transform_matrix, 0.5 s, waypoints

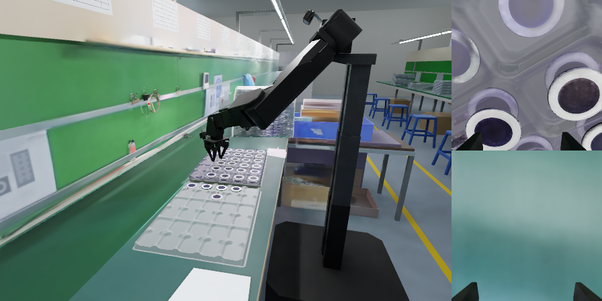R 385 -245 125, 26 5 -96, 18 -98 -1, 57. L 447 160 71, 0 -1 -100, -48 -88 0, 46. Camera 113 1248 472, 25 -92 -31, -97 -26 0
right matrix: 0.949 0.178 0.259 0.385 0.170 -0.984 0.055 -0.245 0.264 -0.008 -0.964 0.125; gripper: 0.057
left matrix: 0.875 -0.483 0.004 0.447 -0.483 -0.875 -0.007 0.160 0.006 0.004 -1.000 0.071; gripper: 0.046

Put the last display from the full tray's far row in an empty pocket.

left matrix: 0.889 -0.456 0.035 0.518 -0.456 -0.890 -0.007 -0.019 0.034 -0.010 -0.999 0.073; gripper: 0.045
